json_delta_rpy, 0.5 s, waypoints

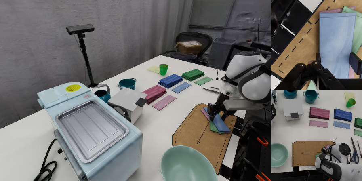R 354 -68 21, 0 0 -100, 76 65 0, 55. Camera 347 580 523, 55 -63 -55, -76 -65 0

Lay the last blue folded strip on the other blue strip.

{"arm": {"position": {"x": 46.9, "y": -30.1, "z": 75.4}, "rotation": {"roll": 0.0, "pitch": 0.4, "yaw": -6.6}, "grip": 0.18}}
